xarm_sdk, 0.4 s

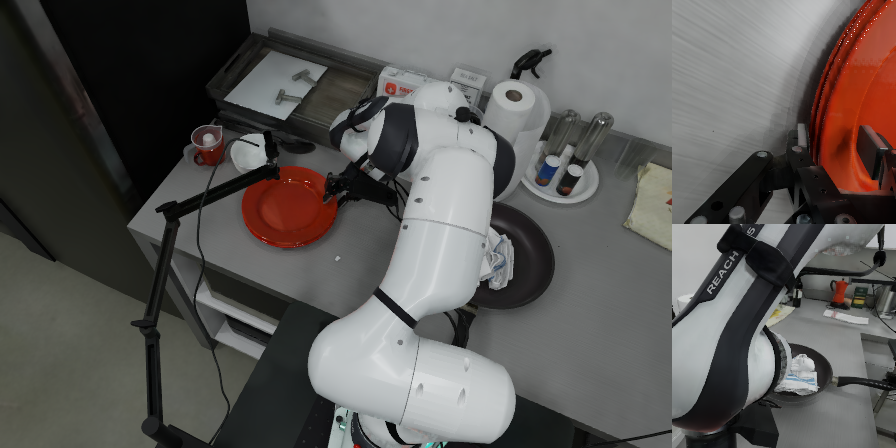R 534 335 33, -27 45 -85, -41 75 52, 42. Camera -210 11 1162, 50 21 -84, 40 -92 0
arm.set_servo_cartesian([533.6, 335.0, 33.2, 148.4, -1.0, -150.6])
arm.set_gripper_position(397)

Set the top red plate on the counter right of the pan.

arm.set_servo_cartesian([535.6, 338.9, 21.1, 150.0, -0.5, -150.9])
arm.set_gripper_position(336)
